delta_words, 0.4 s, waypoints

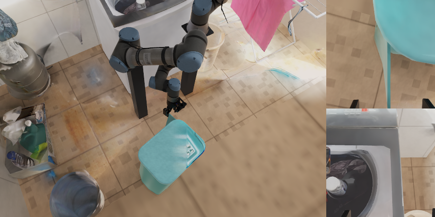R 120 943 1636, -22 89 41, 86 -2 50, 87. L 74 1630 777, -4 99 -16, -70 -14 -70, 72. Camera 2194, 1 90 45, 100 -1 0

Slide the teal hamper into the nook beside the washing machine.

L left 5 down 69 near 10 tipaway 0 close 11
